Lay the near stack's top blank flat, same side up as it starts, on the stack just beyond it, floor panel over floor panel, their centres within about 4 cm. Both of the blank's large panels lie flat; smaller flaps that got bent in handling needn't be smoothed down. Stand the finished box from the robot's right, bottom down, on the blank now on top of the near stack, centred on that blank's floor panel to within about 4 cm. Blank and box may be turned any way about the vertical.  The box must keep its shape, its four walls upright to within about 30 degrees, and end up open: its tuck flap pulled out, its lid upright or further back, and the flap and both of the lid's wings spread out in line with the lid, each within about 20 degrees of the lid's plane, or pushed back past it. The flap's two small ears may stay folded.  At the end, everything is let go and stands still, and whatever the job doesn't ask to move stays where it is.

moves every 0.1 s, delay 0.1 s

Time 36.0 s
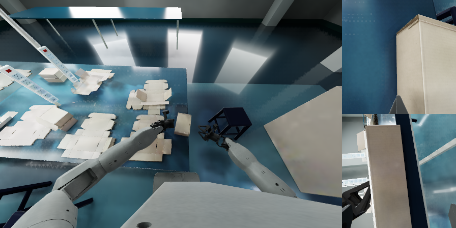C557 R552681328426528561521596482089e625632197 L502679344547569555587454482000e396629239 E500558

L520501497
L521500497e516512499
L514501498e512509498
L509502497
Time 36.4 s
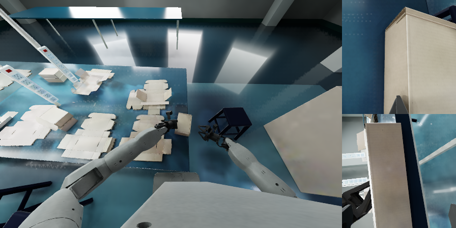C557 R552681328426528561522596482089e625632197 L509679343547568556587454482000e400632240 E500558

L498496498
L489490501
L500481500498501495500
L513476500498500489500
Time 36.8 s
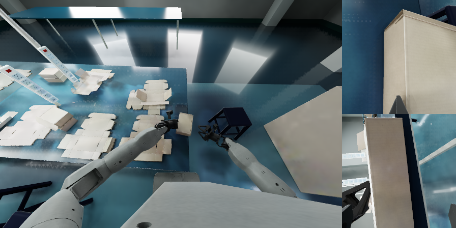C557 R552681328426528561522596482089e625632197 L507675343549568555586452482000e401632239 E500558

L520486498498500489500
L519499496498501491500
L514507495497501493500
L506508497498500496500e507507494
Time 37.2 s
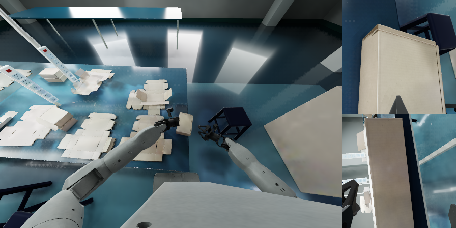C557 R552681328426528561522596482089e625632197 L514671343558561553579441483000e402633239 E500558

L505506499499500497500e507507495
L509505498498500495500
L510505498498500495500
L510505498498500495500
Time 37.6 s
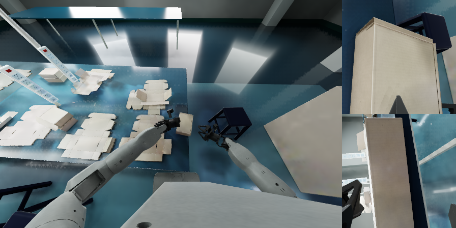C557 R552681328426528561522596482089e625632197 L516672342561559552576437484000e404635237 E500558

L506504499499500496500
L503503500
L501503500
L501502501
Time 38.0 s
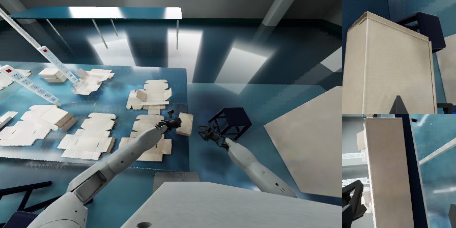C557 R552681328426528561522596482089e625632197 L517672342563558552574434484000e405635237 E500558

L501502501
L501502500
L502501500
hold
hold
